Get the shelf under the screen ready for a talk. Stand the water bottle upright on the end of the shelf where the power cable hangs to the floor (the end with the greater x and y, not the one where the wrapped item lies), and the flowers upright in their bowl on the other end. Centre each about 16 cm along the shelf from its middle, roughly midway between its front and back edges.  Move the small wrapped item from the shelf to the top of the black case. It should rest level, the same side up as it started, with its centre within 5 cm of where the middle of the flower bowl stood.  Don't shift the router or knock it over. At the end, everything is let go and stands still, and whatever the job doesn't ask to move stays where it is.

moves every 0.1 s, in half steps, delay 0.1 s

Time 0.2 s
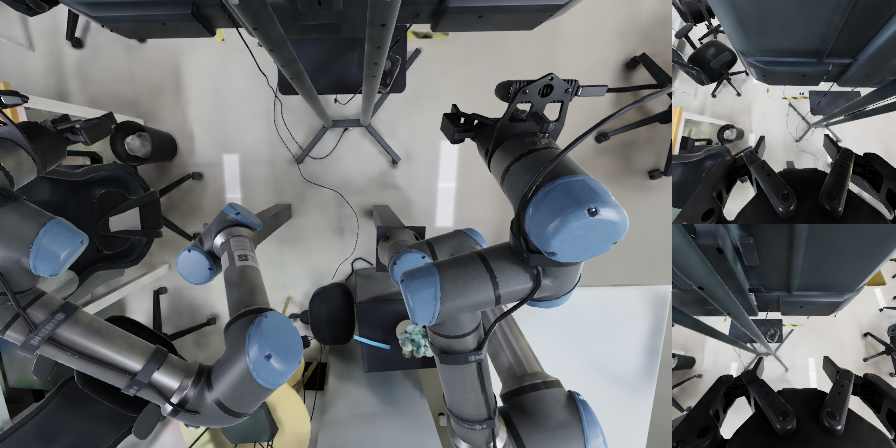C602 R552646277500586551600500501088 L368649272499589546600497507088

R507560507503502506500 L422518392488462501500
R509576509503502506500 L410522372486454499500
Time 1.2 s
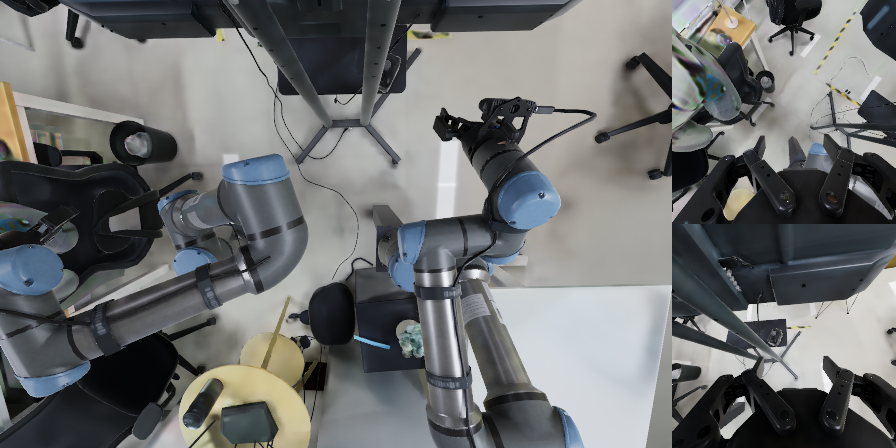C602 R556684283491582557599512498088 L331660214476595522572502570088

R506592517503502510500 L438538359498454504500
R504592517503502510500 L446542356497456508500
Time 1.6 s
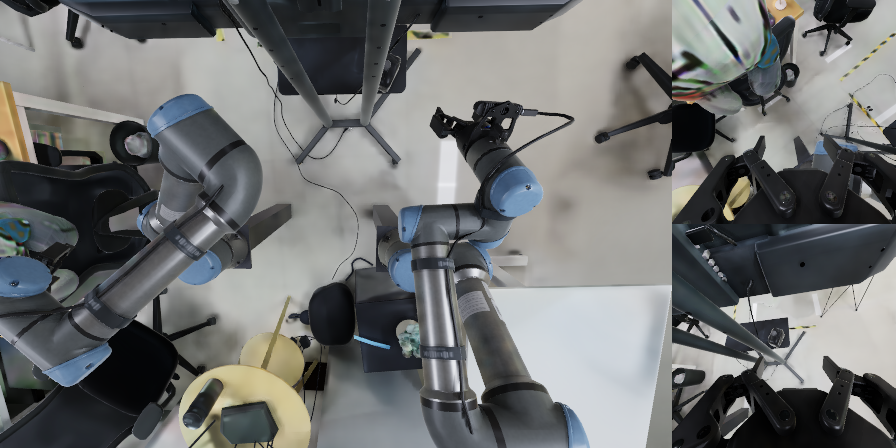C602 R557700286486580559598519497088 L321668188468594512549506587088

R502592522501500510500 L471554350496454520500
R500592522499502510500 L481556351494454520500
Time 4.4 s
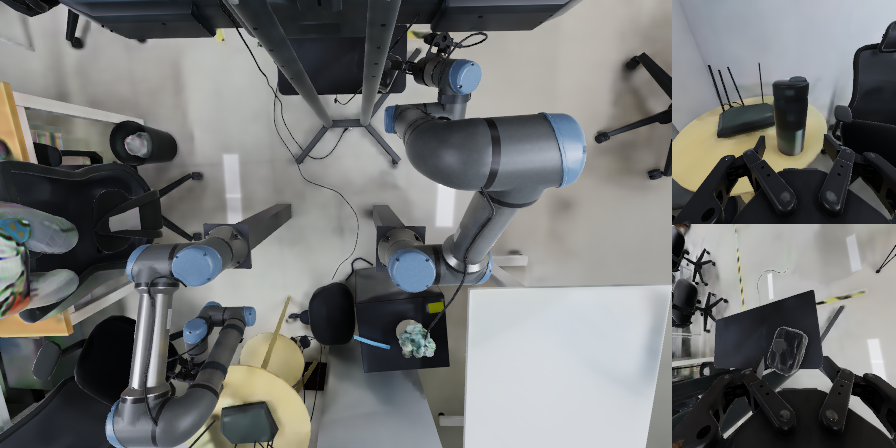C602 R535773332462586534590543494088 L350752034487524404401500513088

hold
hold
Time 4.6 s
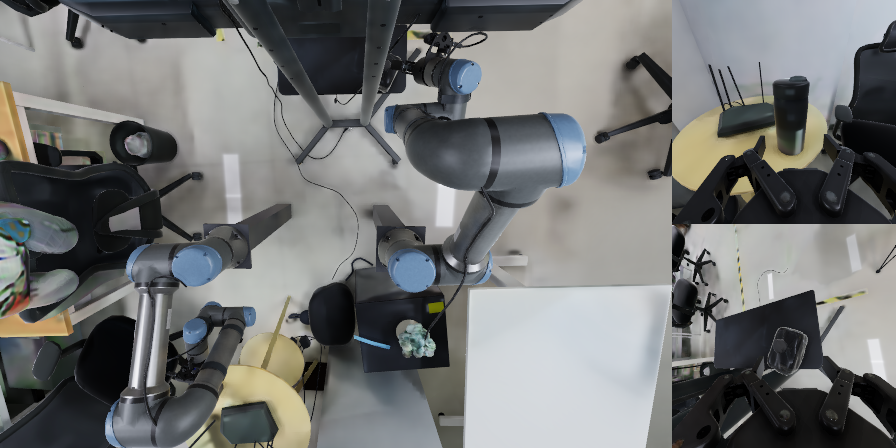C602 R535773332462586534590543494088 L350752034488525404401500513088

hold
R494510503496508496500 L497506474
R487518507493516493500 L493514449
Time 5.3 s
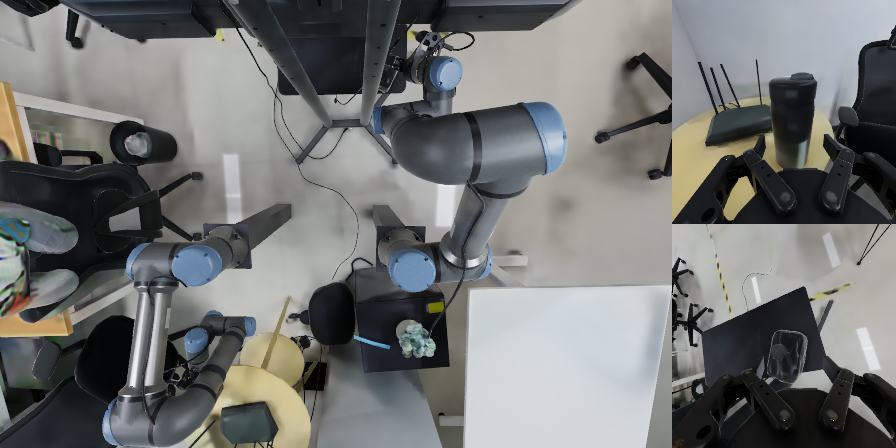C602 R530780335476591533590534472088 L348756019488524404401500513088

R476550520491522493500 L492520441
R480552518494512495500 L492518443
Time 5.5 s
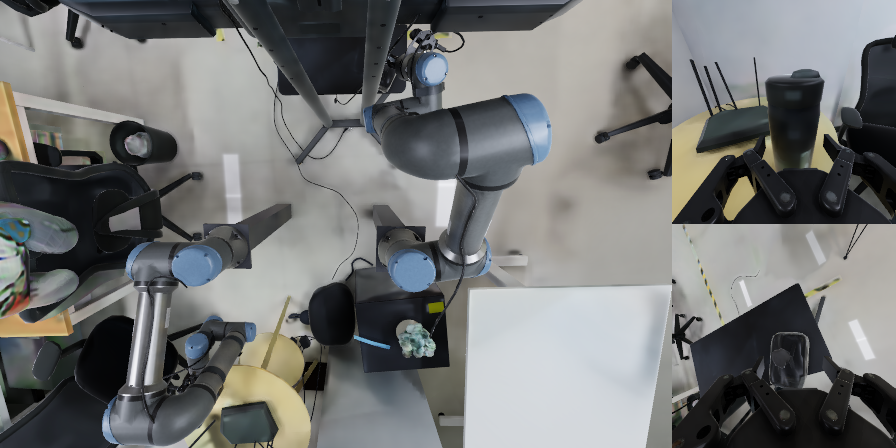C602 R528784337481593531588530462088 L347757013488524404401500513088

R488554517 L494514461
R488550517 L496510478
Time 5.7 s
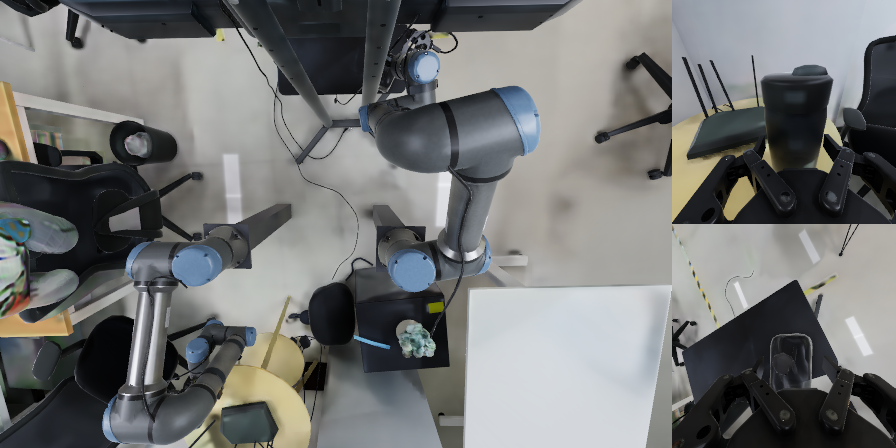C602 R527790338482594530587529461088 L347758009488524404401500513088

R493534511 L499508494500500500460
R495522508 L498506496500500500460
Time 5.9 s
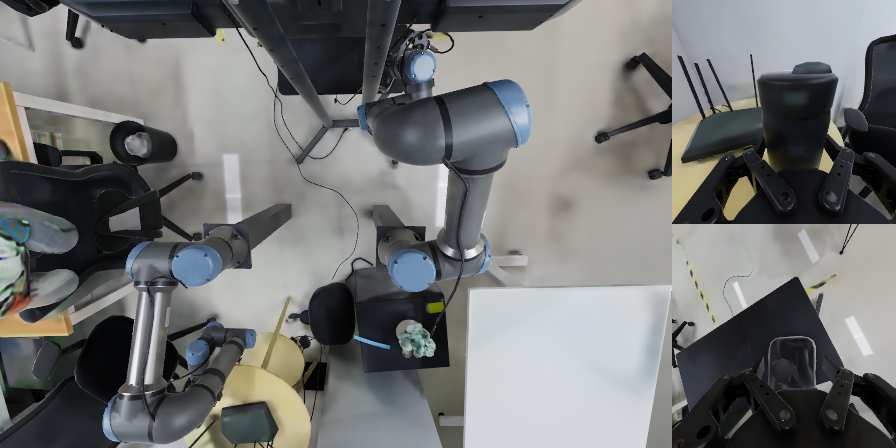C602 R526794340482594530587529461088 L346759008488524404401500513087

R498508504500500500460 L498504498500500500460
R498506504500500500460 L500504500500500500460
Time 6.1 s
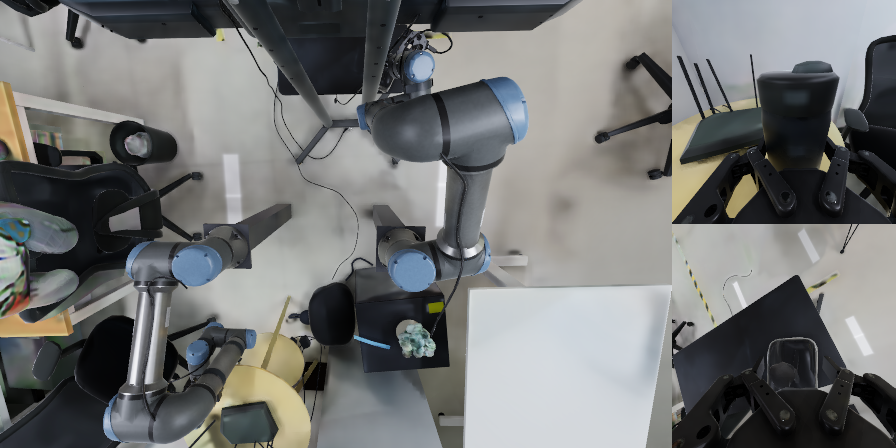C602 R526795340482594530587529461086 L346759008488524404401500513081

R498502502500500500460 L501490506500500500460
R500502500500500500460 L503474514500500500460
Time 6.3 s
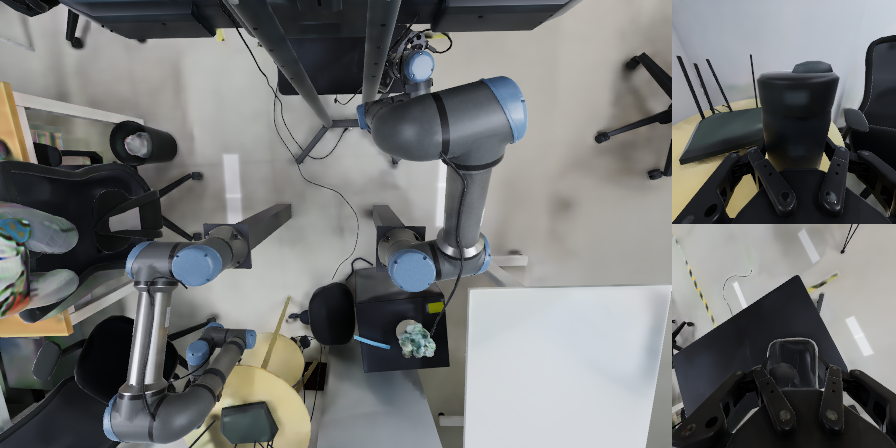C602 R526795341482594531587529461069 L346759008488524404401500513081

R500502498500500500460 L506458521
R500502498500500500460 L506450521
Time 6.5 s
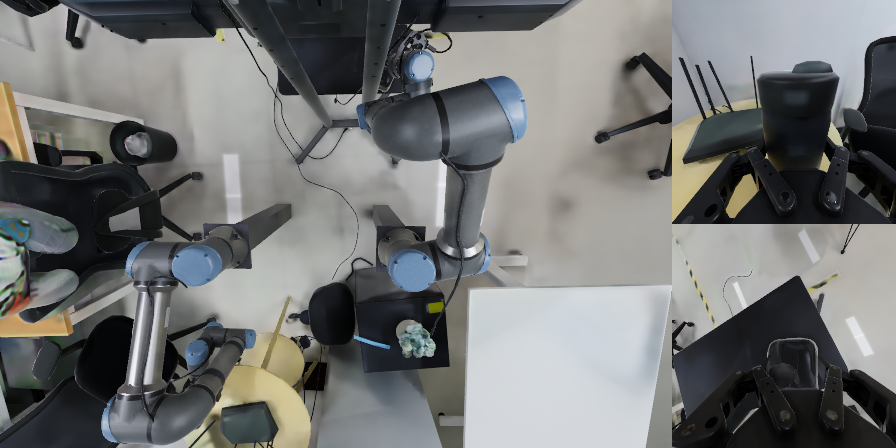C602 R526794341482594531587529461069 L347755010488524404401500513081

R503488492 L505466513
R505474488 L502482504
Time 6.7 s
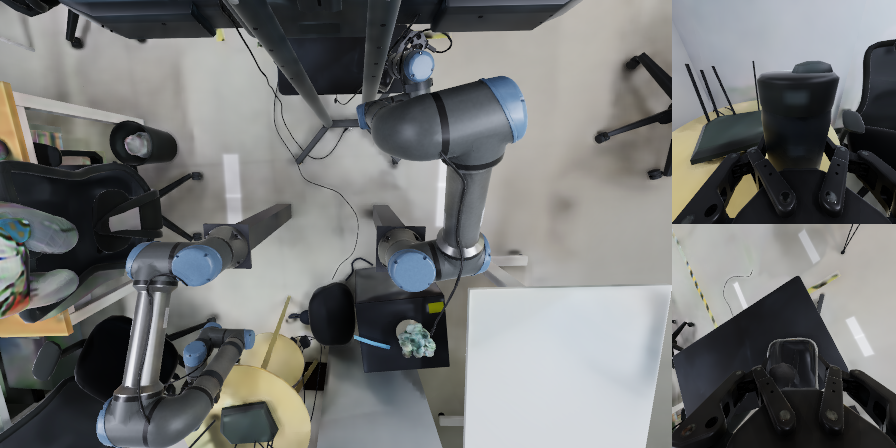C602 R526794340482593531587529461069 L347752011488524404401500513081

R507460487
R507454489500500500460
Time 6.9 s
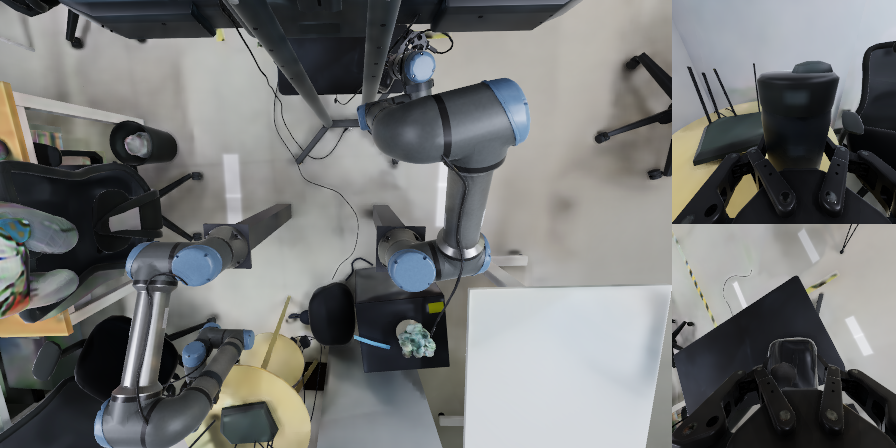C602 R526791339482594530587529461067 L347751011488524404401500513081

R505468492500500500460
R500484496500500500460
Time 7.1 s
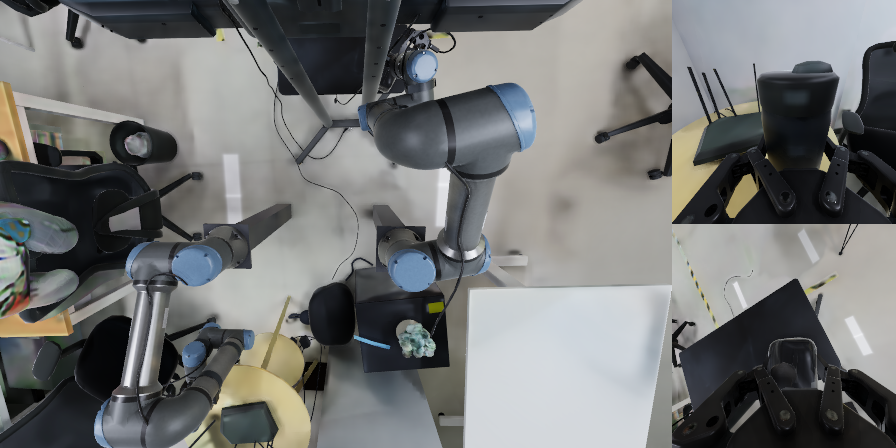C602 R527788338482594530587529461067 L347751011488524404401500513081

hold
hold
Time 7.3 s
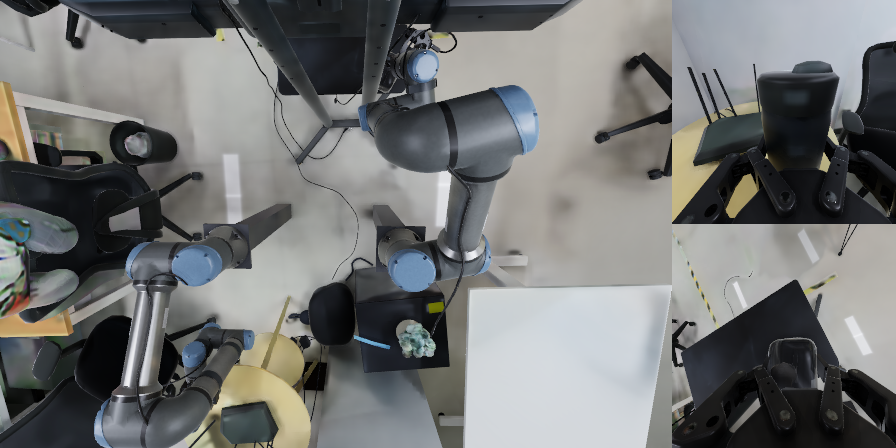C602 R527787338482594530587529461067 L347751011488524404401500513081

hold
R524496484 L527498513502504500490
R548494467 L554498523504506500490
R587488432502502498490 L602498546506510499490
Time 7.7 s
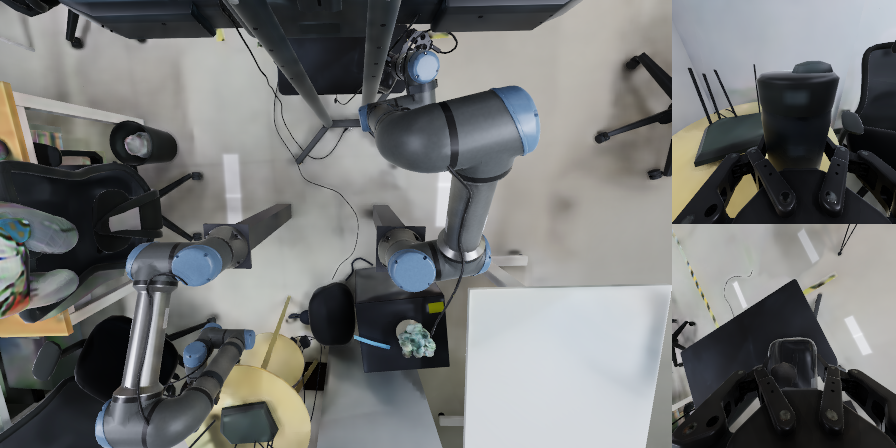C602 R531787335483594530587529461067 L352751013486525404401500515081

R607484410504504496490 L623498557506512499490
R622480388504506496490 L644498569506512499490
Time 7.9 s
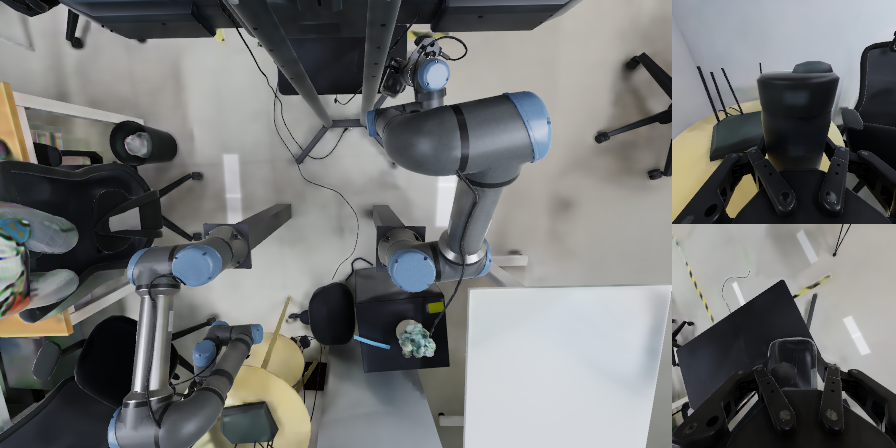C602 R540786328484594531587528460067 L362751018482527405402500518081

R622480384504506498490 L641498572506512499490
R615478377504506498490 L641502576506508499490
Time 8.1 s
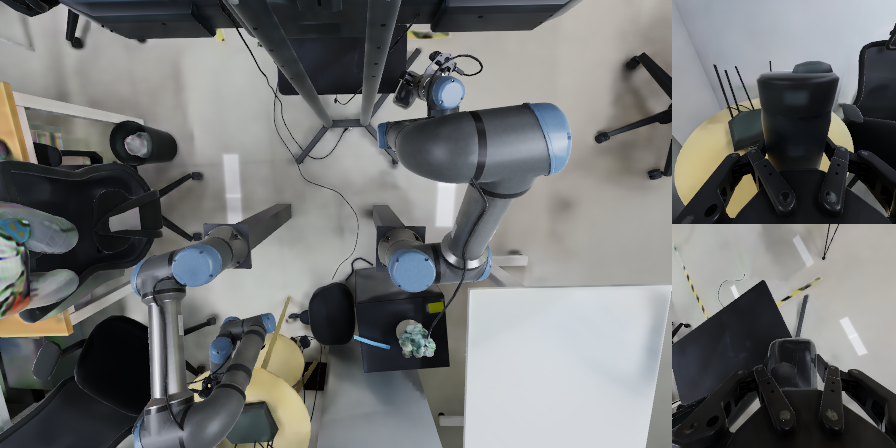C602 R551784317485593533587528459067 L375750024479528406402500522081

R611478372504506498490 L641504580506508499490
R604476368502506498490 L636508584506504501490
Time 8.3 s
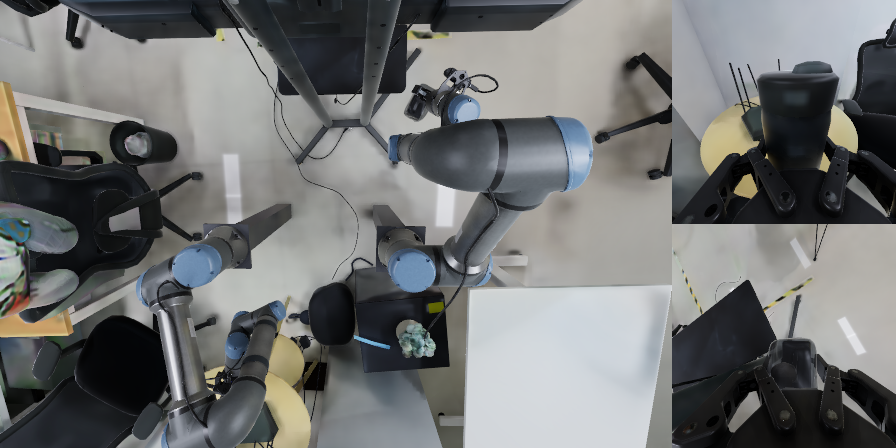C602 R561782305486593534586528458067 L388751031477530407403500524081

R602476365502508498490 L636508588
R596476361502508498490 L632510592504498500490
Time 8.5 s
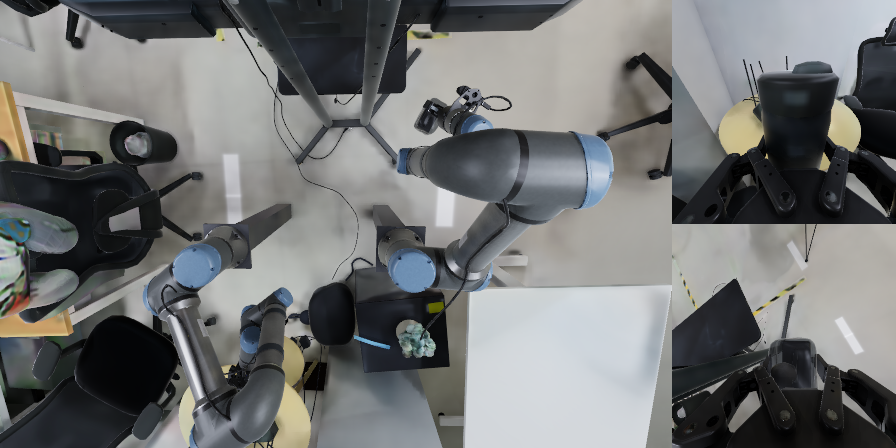C602 R570780293487593535585528456067 L401751039476531408403500525081

R593476357502508500490 L629512595
R587476356502508500490 L623516601504494500490
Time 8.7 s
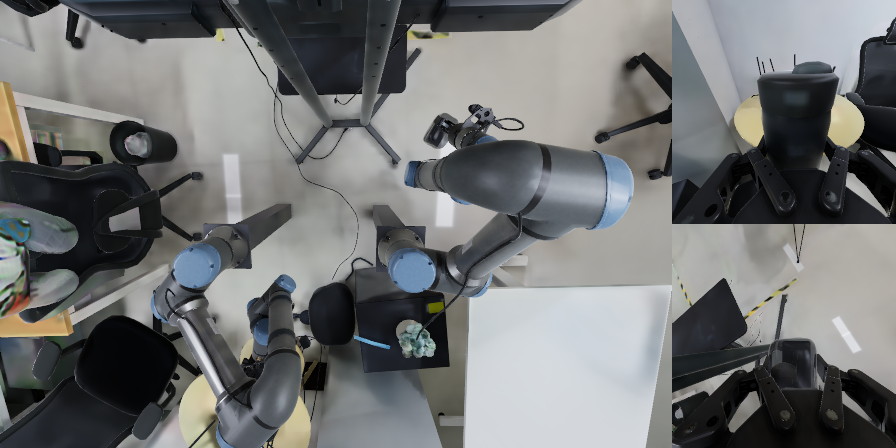C602 R579778280489593536584528454067 L413752047477533408403500524081

R585476354502510500490 L620516604502492500490
R581476351502510500490 L616520610502488500490
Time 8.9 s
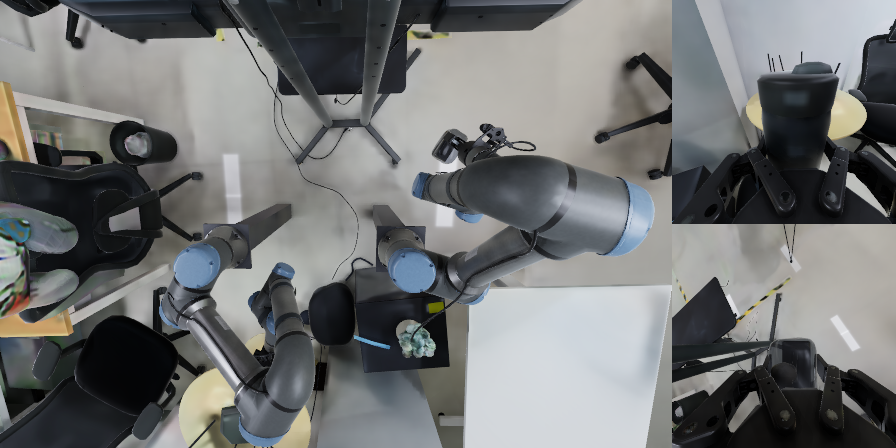C602 R587776267489593536583528451067 L424754057479533408402500522081

R577474349502510500490 L613520612500486500490
R571474348502510500490 L607524617500482502490
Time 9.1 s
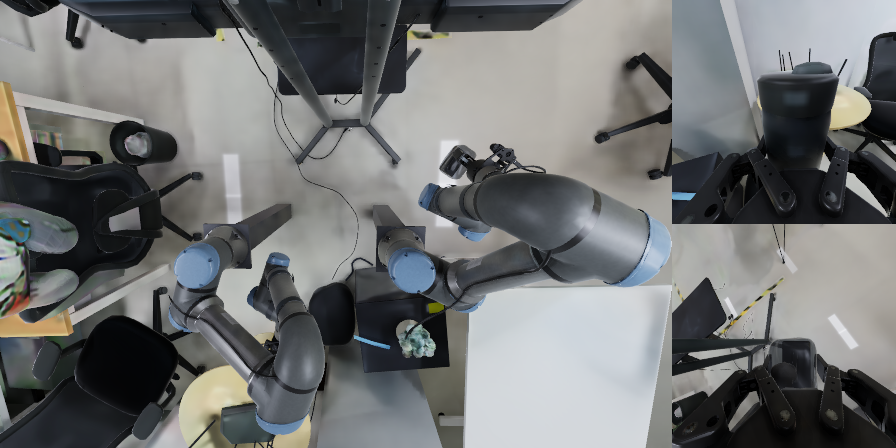C602 R594774253490592537581529449067 L435756067483534407402500518081

R568476346500512500490 L602526621498478502490
R562476341500514500490 L590528628498476502490
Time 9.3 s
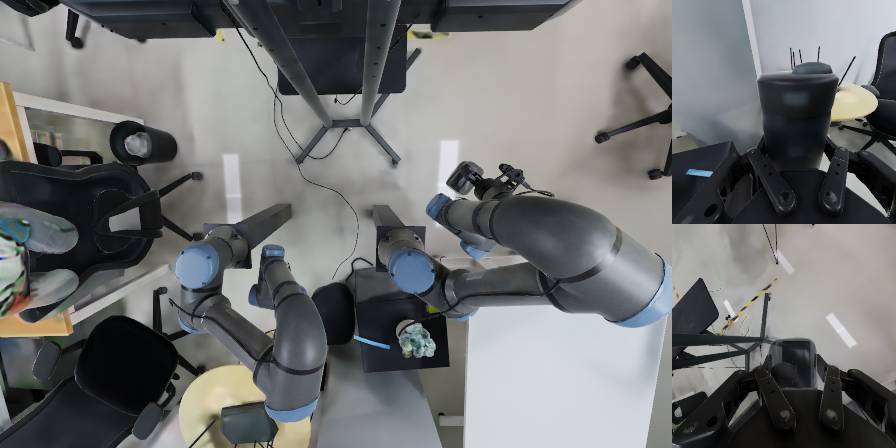C602 R600772239492592538579529446067 L445758078489533406401499512081

R554476339500514500490 L581528633496474500490
R543478335502516500490 L566528641498474500490
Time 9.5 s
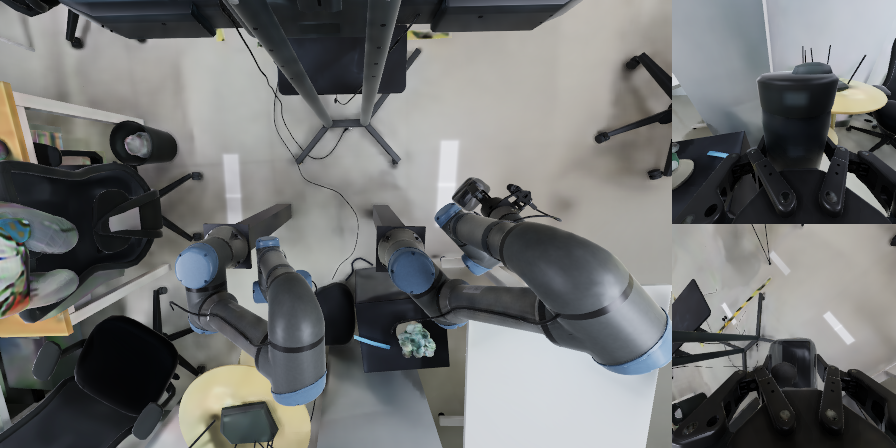C602 R606770224493592538576529443067 L453761090496532405400499504081

R535480335502516500490 L556526646498472502490
R519482331502520500490 L539522653498474502490
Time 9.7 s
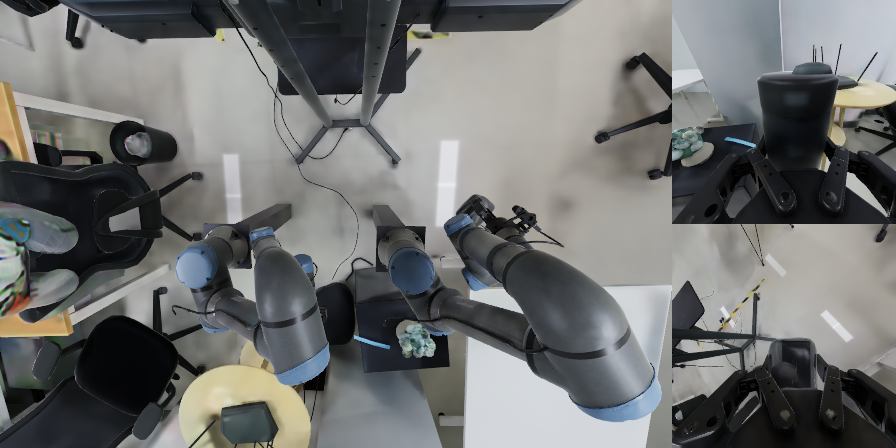C602 R609768209495592539573530439067 L459763103505532405400500495081

R509482332500520498490 L527520655496474502490
R485486334500524498490 L510516658496474500490
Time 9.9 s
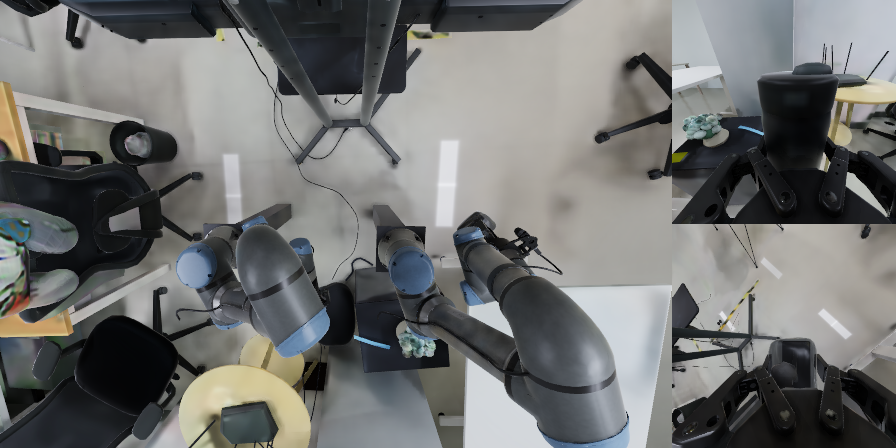C602 R610766194498592539569530434067 L462765118512531406401499487081

R470488334500524498490 L500516659498474502490
R442494341502528500490 L484512657498476502490
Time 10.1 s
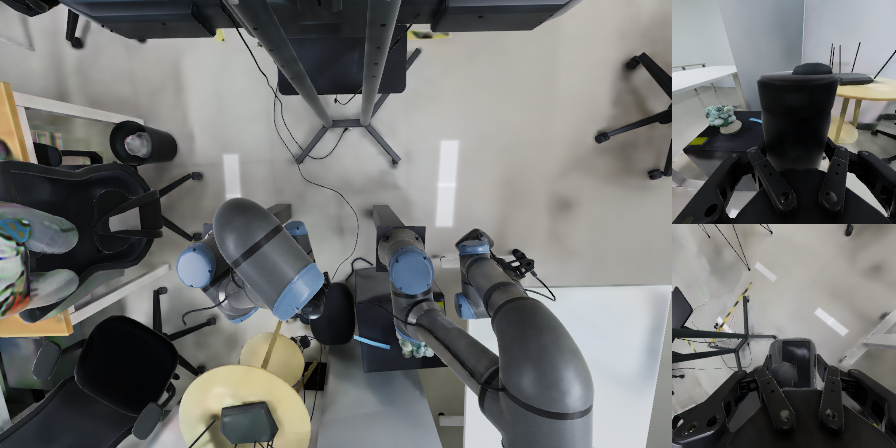C602 R607765179501592539564529429067 L462767133521531407402500478081

R427496348502530500490 L476512654496478502490
R405502360502532500490 L466508655496478500490
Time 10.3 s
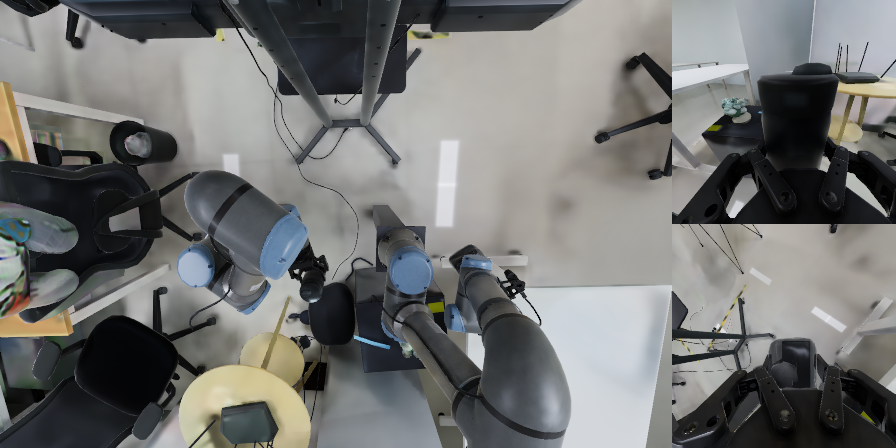C602 R601765165505592540557530424067 L460768147527530409404499471081

R395506367500532500490 L460508655496478500490
R388514372500534500490 L449504650498478500490
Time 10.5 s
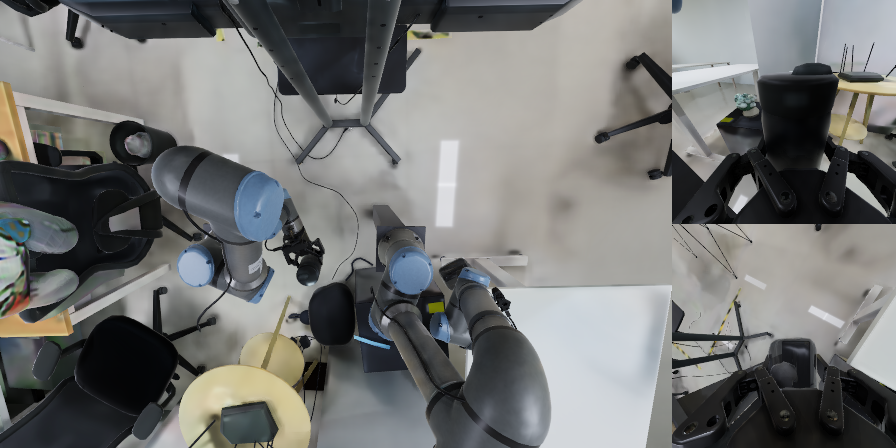C602 R592765152509592539549530418067 L457769162534529410406499465081

R386520374498534500490 L445504649498480500490
R388530374500538500490 L439502647498480500490
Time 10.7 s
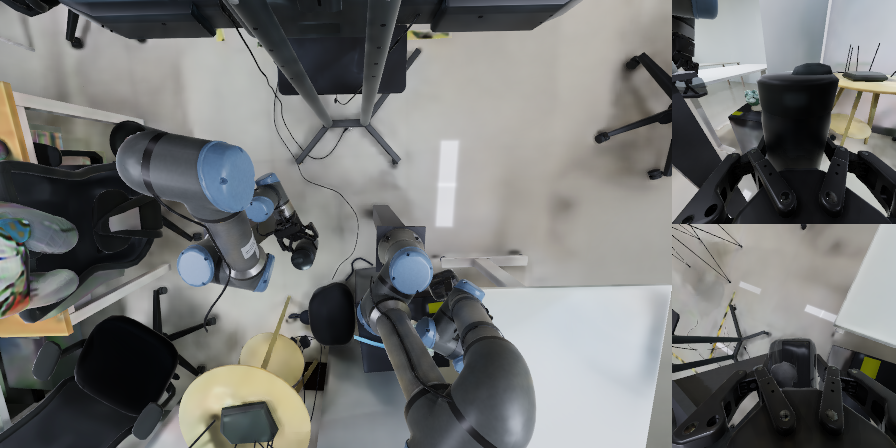C602 R582767141513592538540530413066 L452769175540529413409499458081

R388538376500540500490 L437502646496480500490
R392554379500544500490 L437500644496480500490
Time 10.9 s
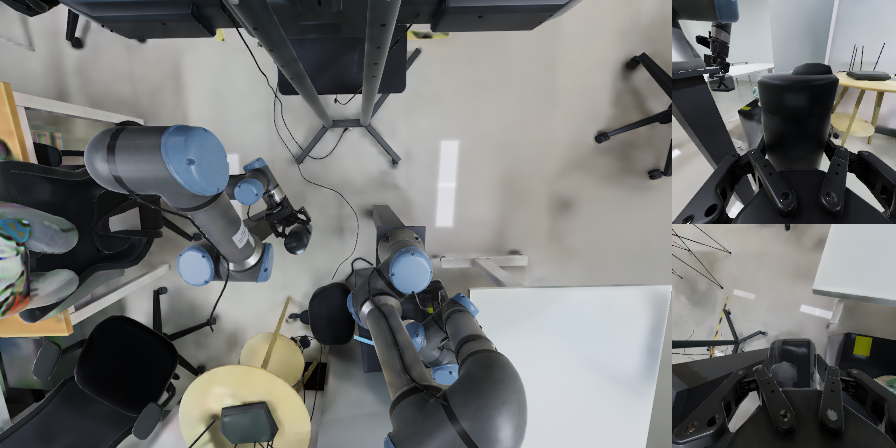C602 R572770129518592536529530409066 L446770189545529415412499453081

R393564383498546500490 L437500644496480500490
R399584389498550502490 L439502645498478500490
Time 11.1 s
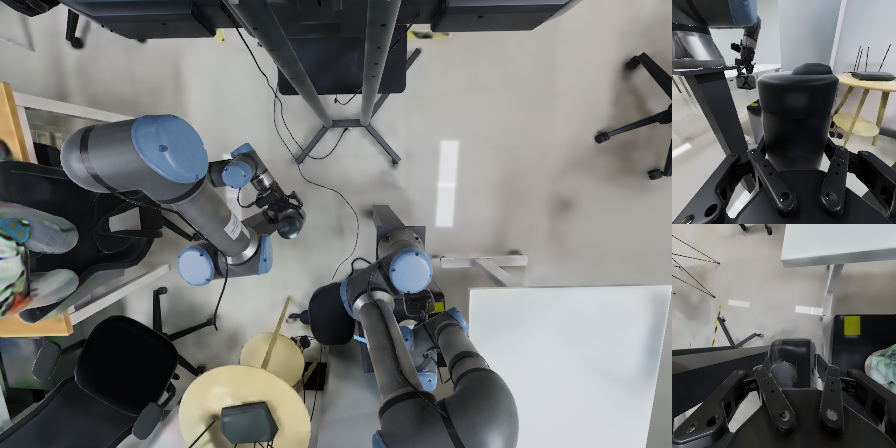C602 R562775119523592533515530406066 L441770203550528418415498447081

R402594396498554502490 L439504645498478500490
R406604398498554502490 L441504645498478500490
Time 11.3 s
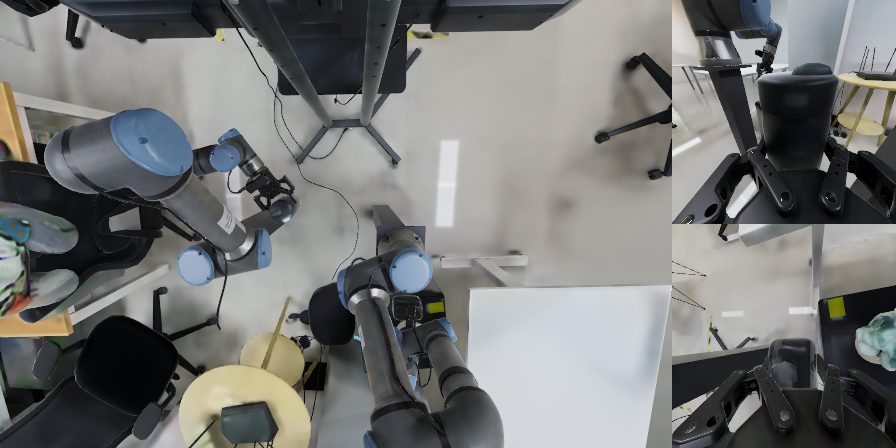C602 R553784109527592528499529404066 L435770216556528422419498441081

R408604398498554502490 L443504647498478498490
R412602393500552502490 L445506647496476498490
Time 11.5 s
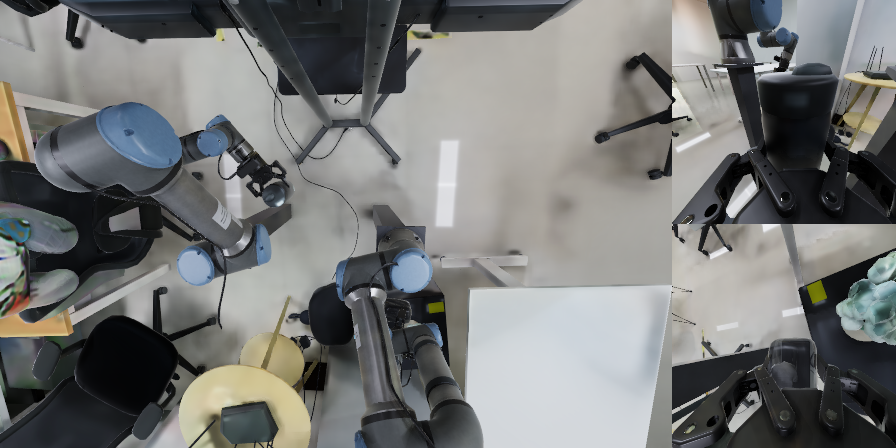C602 R545793099531592522483528406066 L430771230561528426423498436081

R414600391500550502490 L447506647496474498490
R423594390500544502490 L447508647496474500490
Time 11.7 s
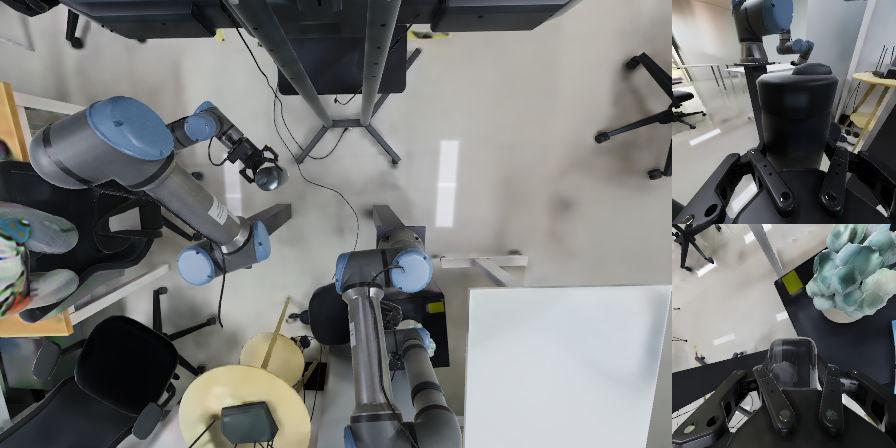C602 R537802089534593517468528410066 L425771244567527431429498430081

R428590394500540500490 L449508650498472500490
R451580425500528500490 L453512648498472500490
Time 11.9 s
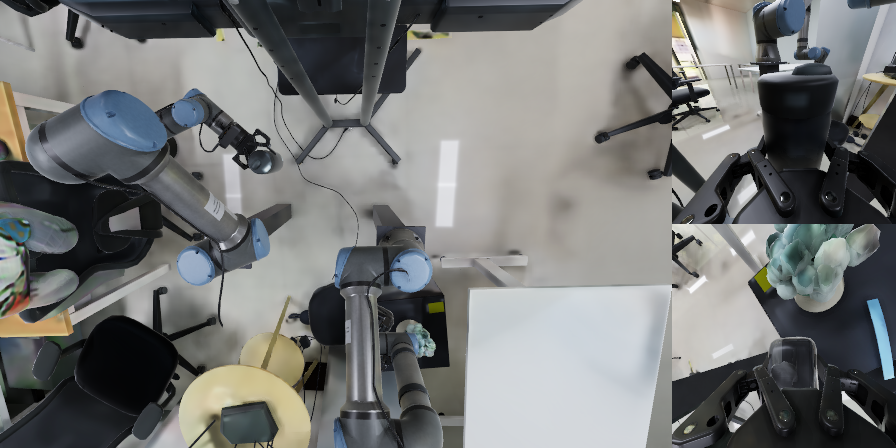C602 R530810079535593512456527414066 L420772258573527437435498424081

R470576455500518500490 L455512648498470500490
R491556487 L466512619498476500490
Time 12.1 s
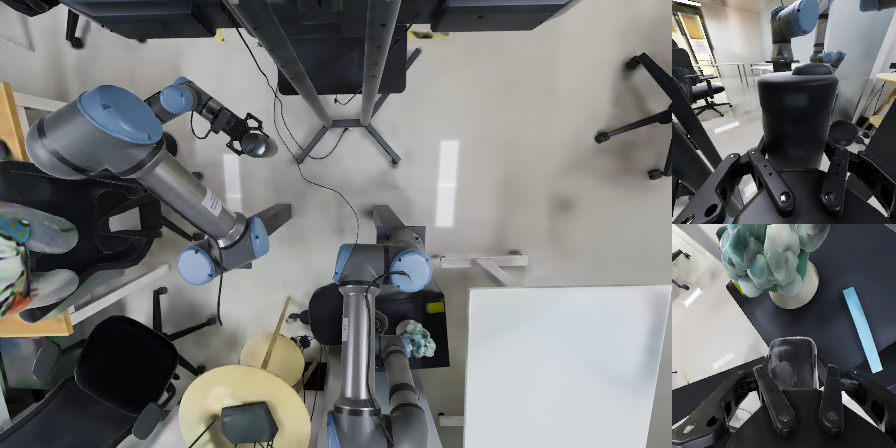C602 R527817074536593510451528418066 L415773272578527444442498418081

R495542493 L475510594498480500490
R498518502 L489506545496490500490
